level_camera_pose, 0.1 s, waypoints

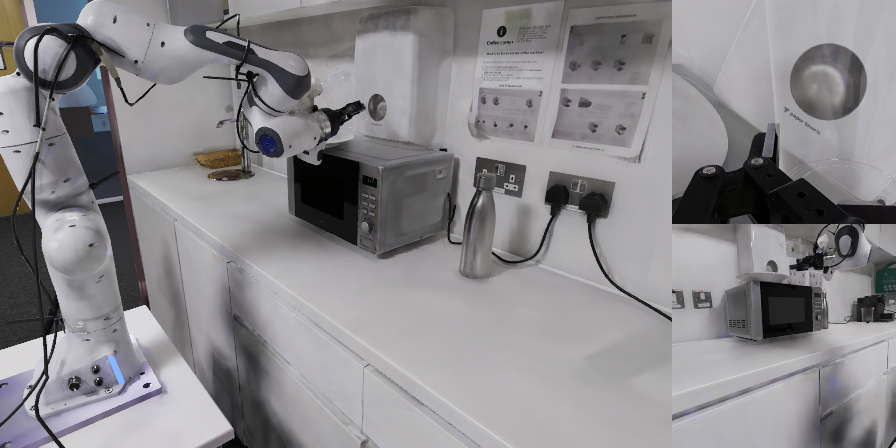R 42 121 1174, 53 -8 84, 70 -52 -49, 79. Camera 483, 0 35 94, 100 0 0
R510530544553492584570448451079

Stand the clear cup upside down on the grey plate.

R502520554537491592515402484039
